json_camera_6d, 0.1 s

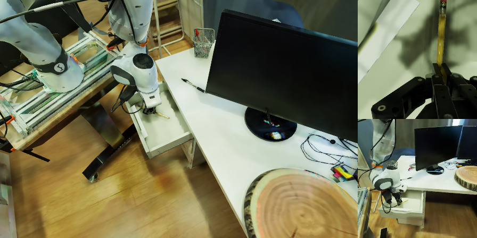R -127 -40 966, 0 47 88, 41 -81 43, 7. Camera 733, -1 -45 -89
{"arm": {"position": [-0.127, -0.040, 0.966], "rotation": [-0.912, -0.364, 0.191, 0.411, -0.805, 0.428], "gripper": 0.007}}

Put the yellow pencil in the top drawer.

{"arm": {"position": [-0.119, -0.039, 0.978], "rotation": [-0.911, -0.364, 0.192, 0.412, -0.815, 0.407], "gripper": 0.000}}
